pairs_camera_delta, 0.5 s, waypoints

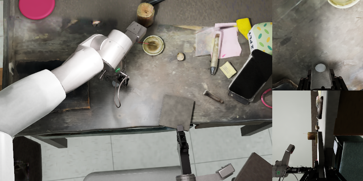R 135 119 1022, -12 -96 27, 0 27 96, 12. L -65 -30 1042, 0 27 96, 85 51 -14, 40. Camera 1023, 0 -27 -96

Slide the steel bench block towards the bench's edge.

R: position x=+1 y=+8 z=-3 grip=-12 | L: position x=-2 y=+1 z=+2 rotation rx=-0.1 ry=-0.2 rz=+0.1 grip=-1
